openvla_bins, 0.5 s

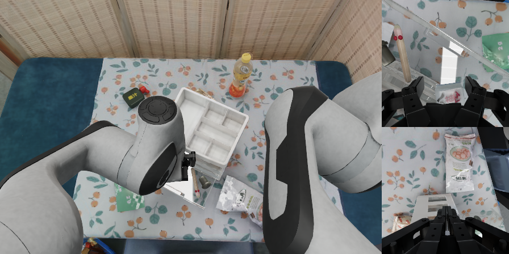R 210 78 624, -25 40 88, -45 76 -47, 1. L -54 121 724, 1 47 88, -100 6 -2, 63. Camera 869, -1 -40 -92

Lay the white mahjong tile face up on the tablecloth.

128 128 128 128 128 128 1 126 119 132 175 121 124 191
